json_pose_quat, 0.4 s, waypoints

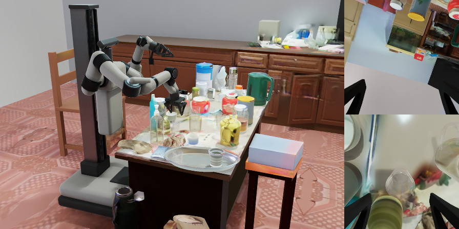R 377 76 106, 5 18 -98, 96 -26 1, 71. L 274 255 404, 93 1 -36, -13 94 -31, 89. Camera 1005 -1714 786, -32 88 -34, 94 34 0
{"right": {"position": [0.377, 0.076, 0.106], "rotation": [0.055, -0.791, -0.605, -0.077], "gripper": 0.071}, "left": {"position": [0.274, 0.255, 0.404], "rotation": [0.559, -0.144, 0.811, -0.094], "gripper": 0.089}}

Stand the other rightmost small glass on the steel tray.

{"right": {"position": [0.374, 0.072, 0.042], "rotation": [0.054, -0.793, -0.604, -0.066], "gripper": 0.072}}
